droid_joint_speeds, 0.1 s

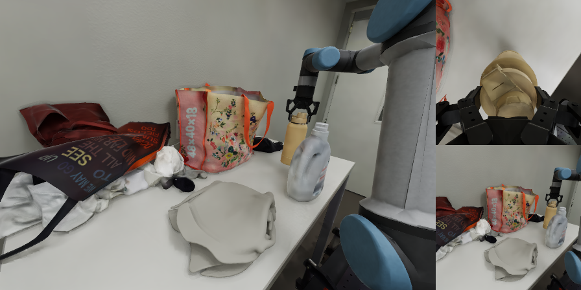R joints -223 -74 78 -94 -90 11, 531 -319 283, 0 1 -100, -82 -58 0, 67. Camera 116 493 400, 74 -59 -31, -60 -80 7

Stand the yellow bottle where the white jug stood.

[0.00, 0.00, 0.00, 0.00, 0.00, 0.00, 0.68]
